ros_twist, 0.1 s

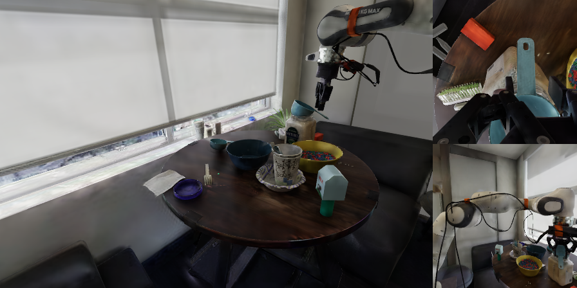R 640 -267 179, 7 7 -100, -56 83 1, 45. Camera 307 623 401, 68 -62 -39, -69 -72 -6

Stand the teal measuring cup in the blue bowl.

twist: {linear: {x: 0.005, y: 0.003, z: -0.040}, angular: {x: 0.02, y: 0.00, z: 0.03}}
gripper: {position: 0.046}
